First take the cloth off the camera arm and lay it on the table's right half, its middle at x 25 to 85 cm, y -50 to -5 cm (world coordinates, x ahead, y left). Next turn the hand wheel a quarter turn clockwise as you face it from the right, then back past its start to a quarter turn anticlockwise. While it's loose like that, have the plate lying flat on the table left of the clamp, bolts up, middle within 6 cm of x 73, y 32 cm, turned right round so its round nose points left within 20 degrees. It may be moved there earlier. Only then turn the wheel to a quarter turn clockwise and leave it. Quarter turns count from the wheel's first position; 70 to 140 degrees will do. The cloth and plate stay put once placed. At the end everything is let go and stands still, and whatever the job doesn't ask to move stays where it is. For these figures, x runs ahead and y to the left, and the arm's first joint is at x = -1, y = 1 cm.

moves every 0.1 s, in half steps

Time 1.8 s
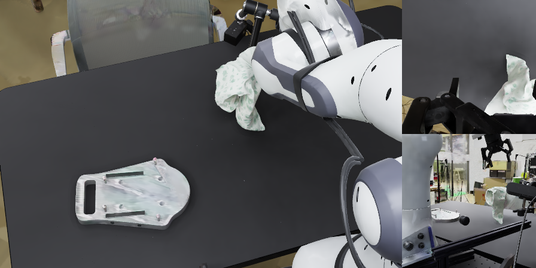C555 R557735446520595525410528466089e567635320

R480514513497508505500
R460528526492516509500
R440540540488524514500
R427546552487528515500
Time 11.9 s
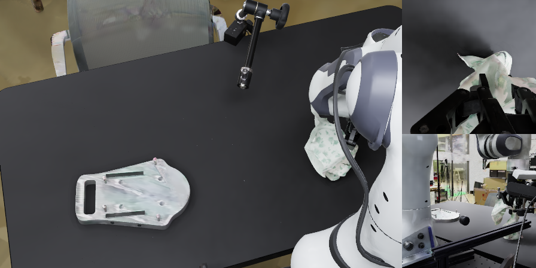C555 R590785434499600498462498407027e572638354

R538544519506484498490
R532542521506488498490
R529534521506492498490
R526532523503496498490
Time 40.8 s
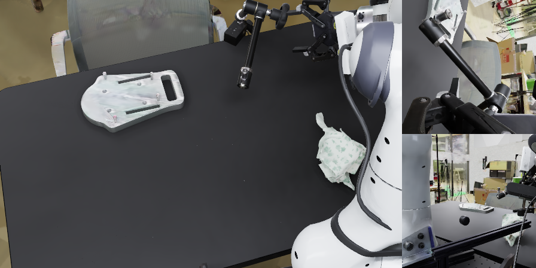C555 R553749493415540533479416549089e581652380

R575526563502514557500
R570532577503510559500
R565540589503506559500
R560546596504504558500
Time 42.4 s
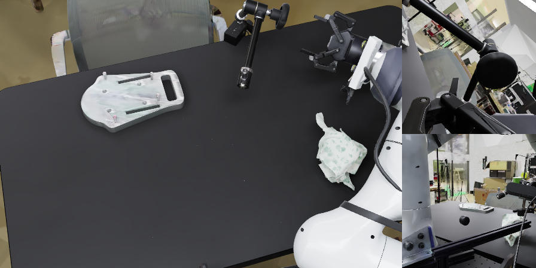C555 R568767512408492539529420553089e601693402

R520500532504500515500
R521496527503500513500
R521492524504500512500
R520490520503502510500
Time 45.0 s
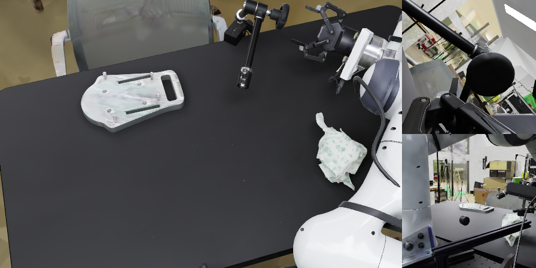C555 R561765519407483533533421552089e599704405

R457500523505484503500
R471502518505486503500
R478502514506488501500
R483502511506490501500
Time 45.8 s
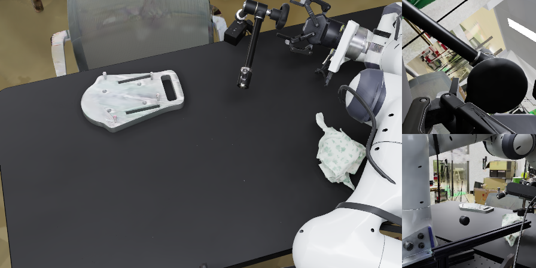C555 R552764522405480525530421553089e596713407

R491502505503492500500
R492502503503494500500
R495502504
hold
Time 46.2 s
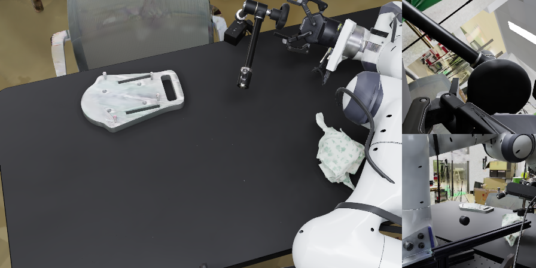C555 R550764523405479523530421553089e595715408

hold
hold
hold
R503502500502498499460
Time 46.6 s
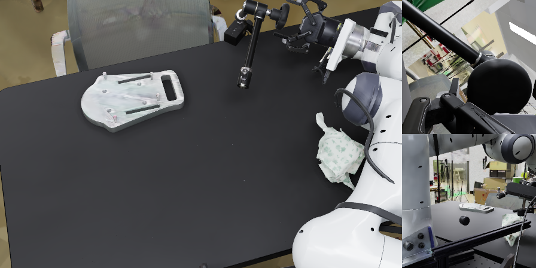C555 R550764523405480522529421553087e595716408

R503502500502500499460
R503500500500500500460
R500502497500500500460
R498504497500500500460
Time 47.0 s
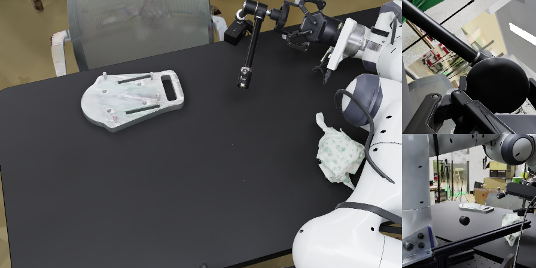C555 R551763523405480522529420553073e595717408

R498504497500500500460
R498504497500500500460
R498504497
R498504497
R498504497
R498504497
R498504497481496505490
R498504497463492508490
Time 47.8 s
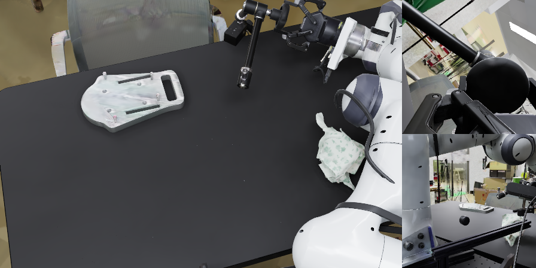C555 R551763523405480522529423556073e595717408

R498504497428484515490
R498504497403478522490
R498504497386476526490
R498504497378474529490
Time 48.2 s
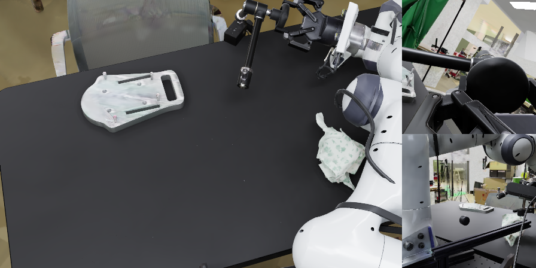C555 R551763524404481521528460587073e595717408

R498504497374476530490
R498504497372476531490
R498504497372476531490
R498504497371474530490
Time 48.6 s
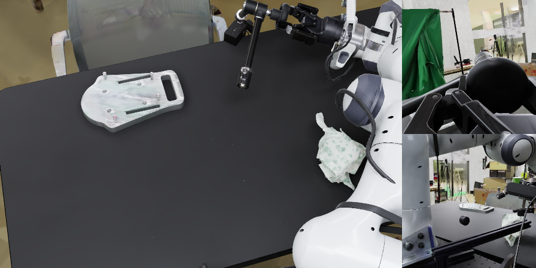C555 R551763524404480521516525596073e595717408

R498504497390478525490
R498504497409482520490
R498504497441488513490
R498504497467494506490
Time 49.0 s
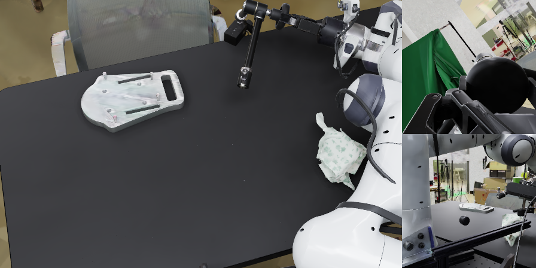C555 R551763524405479521504563578073e596717408

R498504497482498504490
R498504497490500500490
R498504497493500501490
R498504497
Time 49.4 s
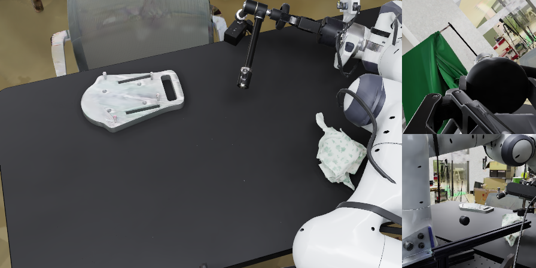C555 R551763524405479522502566575073e596717408

R498504497
R498504497
R498504497
R498504497
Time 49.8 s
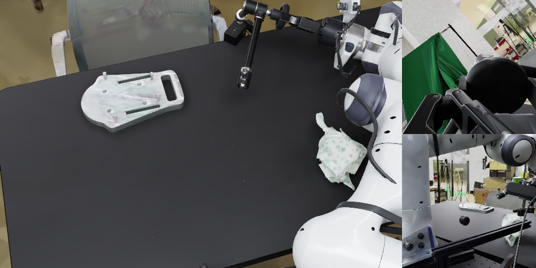C555 R551763524405478522502567574073e596717407

R498504497
R498504497
R498504497
R498504497521504491490
R498504497541508488490
R498504497581518477490
R498504497612524471490
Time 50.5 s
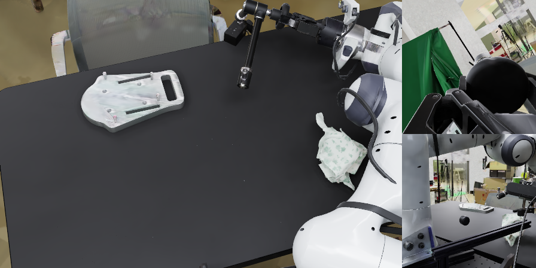C555 R551763524405478522509549587073e596717407

R498504497631528466490
R498504497640530464490
R498502497644530464490
R499502496647530464490
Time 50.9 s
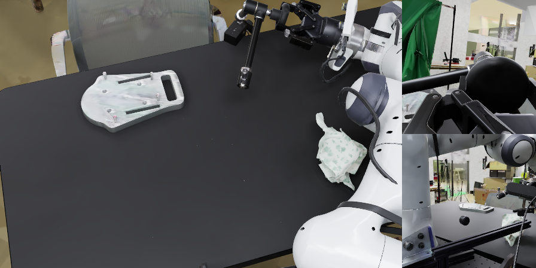C555 R551763524405479522526482595073e596717407

R499502496647530464490
R499502496647530464490
R499502496647530464490
R499502496647530464490
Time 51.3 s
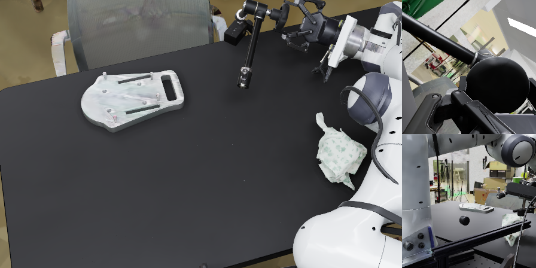C555 R551763524405479523531421554073e597717407

R499504496648530463490
R499504496647528461490
R499504496648528458490
R499504496648530458490
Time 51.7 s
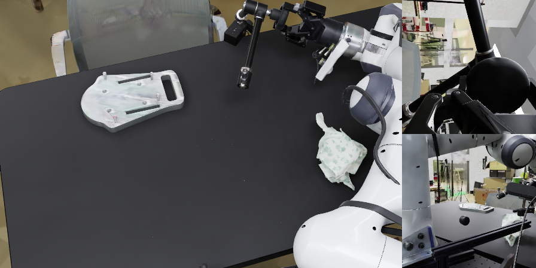C555 R550763523406477524519403483072e598718407

R499504496649530457490
R500504497648530458490
R500504497628526463490
R502502499608522469490
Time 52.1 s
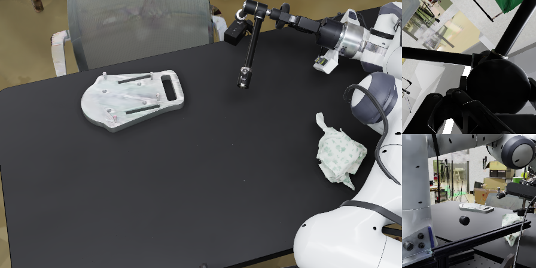C555 R550764523405478523497433426072e598717407

R503502498572514479490
R503502498545508486490
R503500498525504490490
R503500498518502494490
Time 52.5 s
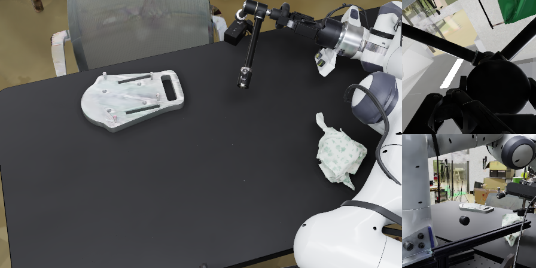C555 R550764523405479523490449414072e599717406

R503500498513500495490
R503500498513500495490
R503500498512500496490
R503500498511500494490
R503500498511500494490
R503500498511500494490
R503500498511500494490
R503500498511500494490
R503500498511500494490
R503500498492496499490
R503500498471492505490
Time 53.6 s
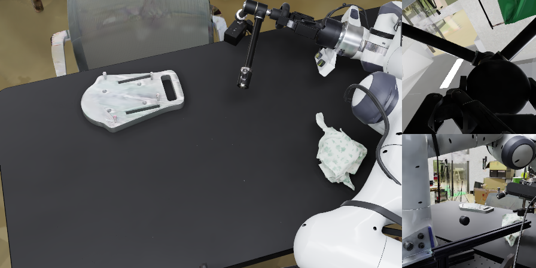C555 R550764523405479523491447415072e599717406

R503500498430482514490
R503500498399476520490
R503500498379472526490
R504502499370470528490
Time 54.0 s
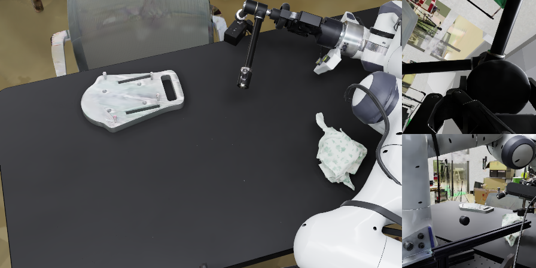C555 R550764523405480523507413452072e599717406

R504502499367470531490
R503502500365470532490
R504502502365472532490
R504504502363472533490
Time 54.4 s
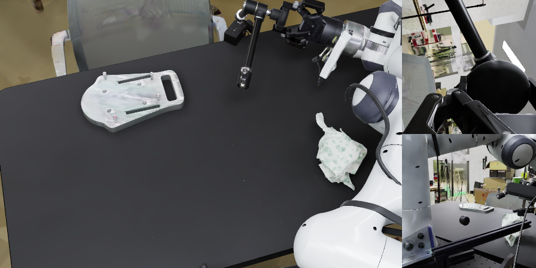C555 R550763523404480522524406522072e599717406

R504504502362472532490
R504506502361472533490
R504506502361472533490
R503508500361472533490
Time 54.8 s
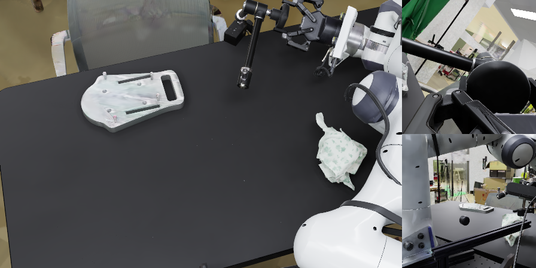C555 R550763523404480521529450581072e599717406

R503508500361472533490
R504508499361472533490
R503510498361472533490
R503510498361472533490
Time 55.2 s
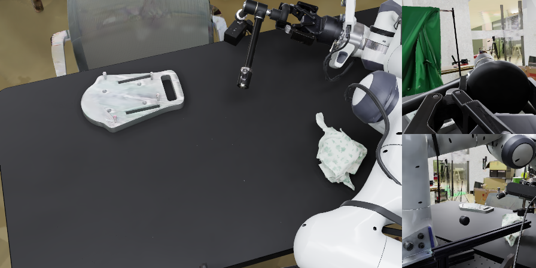C555 R550762524404480522517521596072e599717406

R502510496381476527490
R503510495402480524490
R503510495437486514490
R502510493465492507490
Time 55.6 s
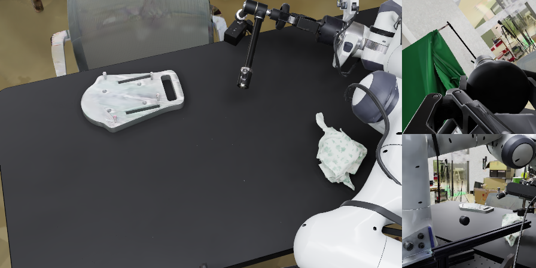C555 R550763524405480522504564577072e599717406

R502510493484496502490
R502508493493498501490
R502508493
R502508493
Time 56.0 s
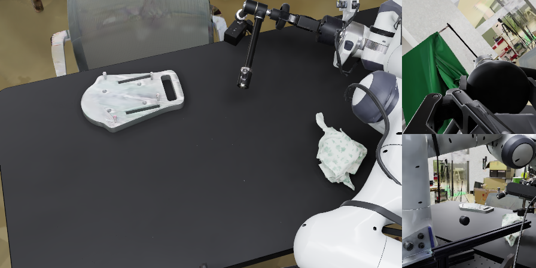C555 R550763524405480522503567574072e599717406

R502508493
R502508493
R502508493
R502508493
R502508493
R502508493
R502508493
R502508493500500500517
R502508493500500500517
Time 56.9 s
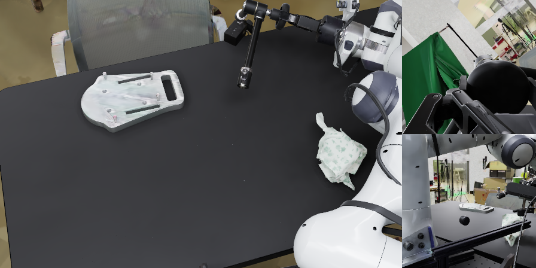C555 R550763524405480522503568574075e599717406

R502508493500500500517
R505504496502500499510
R510492503
R509484508
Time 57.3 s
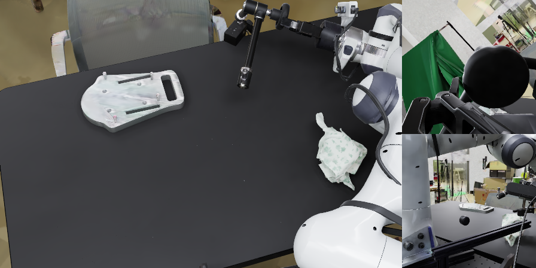C555 R550766522404480522502569572089e599717406

R506484511
R503486510
R501492507
R498498504
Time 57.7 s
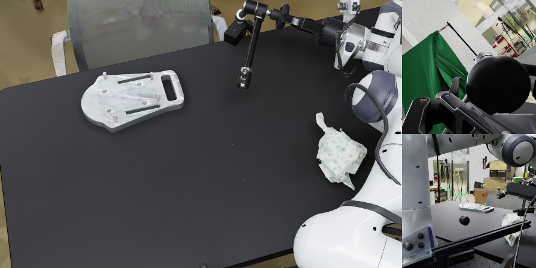C555 R551763523404480522503567574089e599716406

hold
R528510493
R556514487498504501500
R554512488
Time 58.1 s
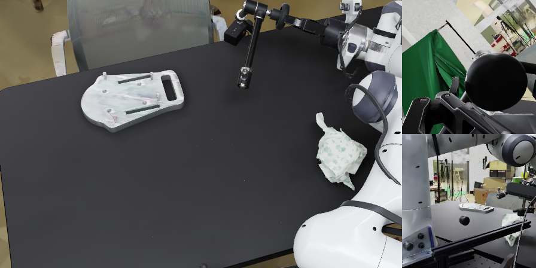C555 R553764523404481522504567574089e599716406

R562506482498508501500
R557502478497512500500
R552498475494512499500
R536496477494510499500
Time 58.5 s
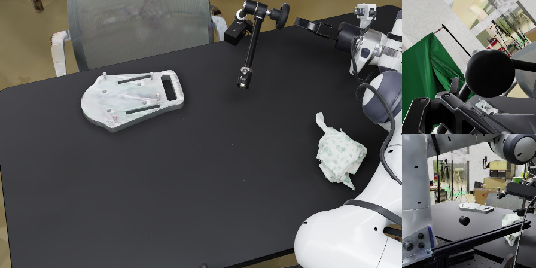C555 R562765521405481527507568573089e603714404

R528492478494510499500
R522492480495510497500
R519496482495512497500
R518498484495512497500
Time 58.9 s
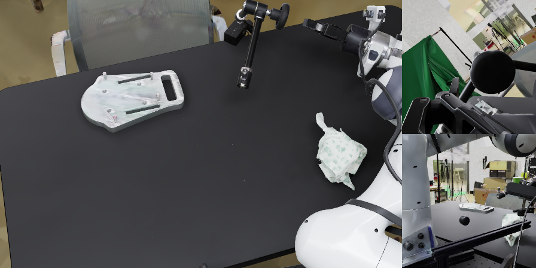C555 R567764519406482530510568573089e606709403

R516498485493512498500
R515500486493510498500
R513500487493510498500
R511500489495510497500
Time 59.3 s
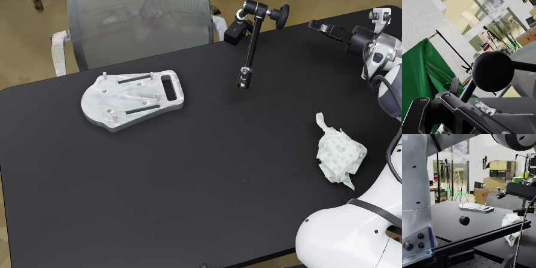C555 R570763518407483533513568572089e607705401

R505502491495508497500
R501502492495506497500
R495504494496506498500
R495504497496504498500
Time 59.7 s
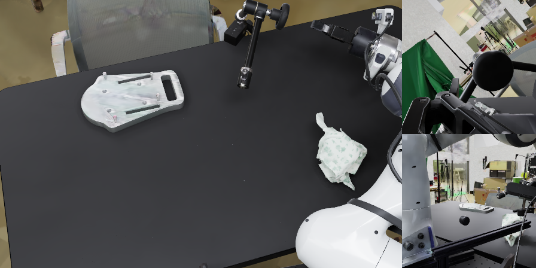C555 R571763517408483534514569571089e608703401

R495504497496504498500
R495504497496504498500
R495502497
R498498497
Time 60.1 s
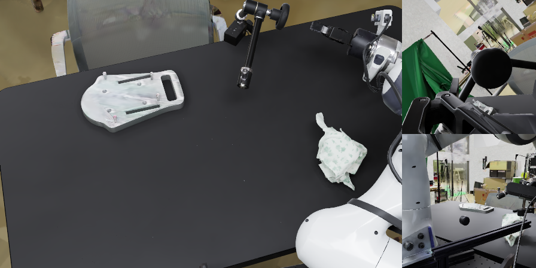C555 R570764516408485536516570570089e608701400

R499496498
hold
hold
hold
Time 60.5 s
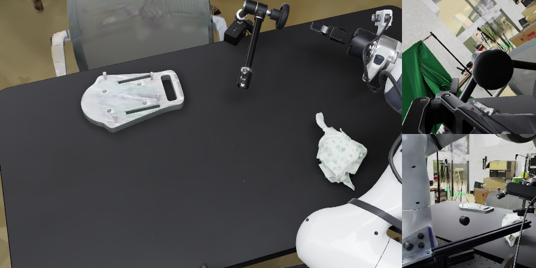C555 R570763516408485537516570570089e608700400

hold
hold
hold
hold
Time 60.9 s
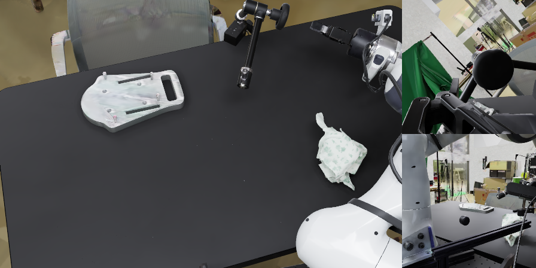C555 R570763516408485537516570570089e609700400

hold
hold
hold
hold
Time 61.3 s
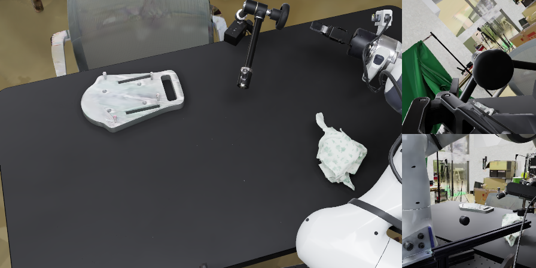C555 R570763516408485537516570570089e609700400

hold
hold
hold
hold
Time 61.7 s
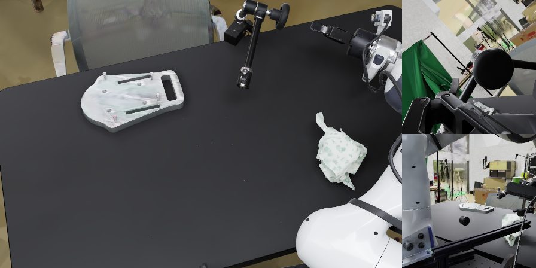C555 R570763516408485536516570570089e609700400

done
